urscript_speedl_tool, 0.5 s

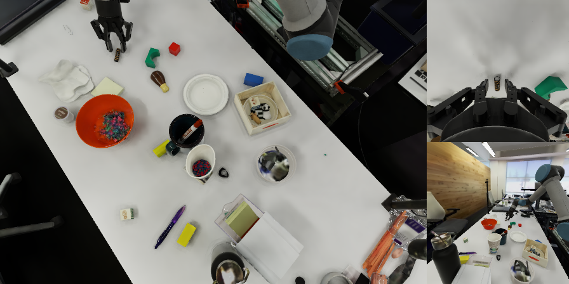R -338 781 580, -5 85 -53, 100 0 -9, 37. Camera 806, 0 96 28, 100 0 0

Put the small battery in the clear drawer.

speedl(in_tool([0.000, 0.001, -0.004, 0.00, 0.00, 0.00]), a=5)
rq_move(254)
